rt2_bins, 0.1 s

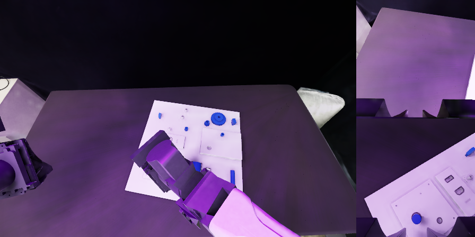R 316 32 68, 49 44 -75, 66 -75 0, 33. L 319 313 182, 65 9 -75, 14 -99 0, 24. Camera 210 -1 554, 52 -5 -85, -9 -100 0

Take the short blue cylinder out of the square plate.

0 129 129 126 128 128 128 139 128 128 128 128 128 128 171
